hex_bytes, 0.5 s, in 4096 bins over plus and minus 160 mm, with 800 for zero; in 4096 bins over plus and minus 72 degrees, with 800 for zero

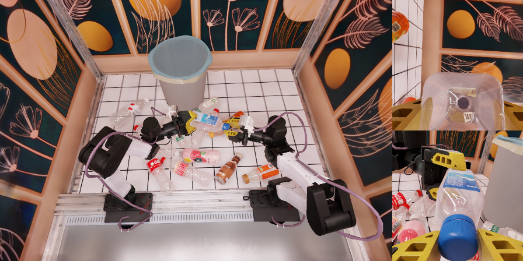R 105 741 426, -93 11 36, 34 -17 93, 29. L -23 753 474, 93 -5 37, -7 -100 5, 51. Camera 952, -2 87 49, 100 3 0

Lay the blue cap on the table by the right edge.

8007FB72880880746EFFF8038138007FB800803E43
